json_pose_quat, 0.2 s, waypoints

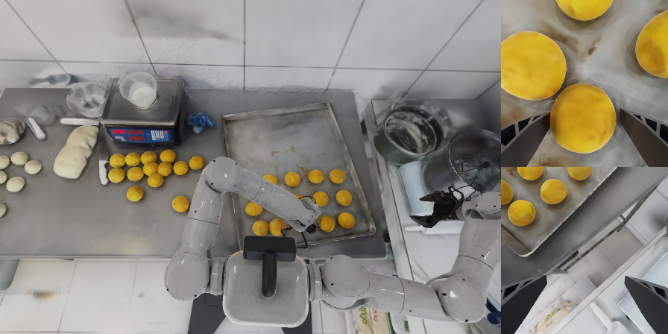R 284 -607 155, 27 34 -90, 79 -61 0, 89. L 245 -166 24, 15 -14 -98, -68 -73 0, 83. Camera -14 49 1135, 41 1 -91, 5 -100 1
{"right": {"position": [0.284, -0.607, 0.155], "rotation": [0.097, -0.875, -0.430, -0.202], "gripper": 0.089}, "left": {"position": [0.245, -0.166, 0.024], "rotation": [0.040, 0.925, -0.365, 0.095], "gripper": 0.083}}

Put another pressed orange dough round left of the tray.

{"right": {"gripper": 0.090}, "left": {"position": [0.246, -0.164, 0.065], "rotation": [0.040, 0.926, -0.364, 0.096], "gripper": 0.084}}
